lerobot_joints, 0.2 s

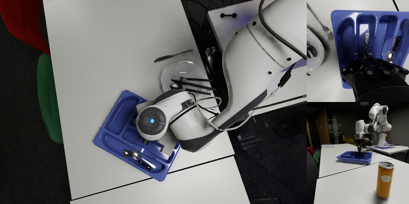R joints 26 38 -6 -103 8 142 58, 614 228 59, 0 1 -100, 68 74 1, 7. Camera 626 272 817, -7 -21 -97, -96 26 1
{"j1.pos": 26.2, "j2.pos": 38.4, "j3.pos": -6.2, "j4.pos": -102.7, "j5.pos": 7.6, "j6.pos": 141.6, "j7.pos": 58.3, "grip.pos": 8}

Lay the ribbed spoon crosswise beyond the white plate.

{"j1.pos": 26.1, "j2.pos": 26.3, "j3.pos": -11.4, "j4.pos": -112.8, "j5.pos": 7.3, "j6.pos": 137.4, "j7.pos": 64.4, "grip.pos": 0}
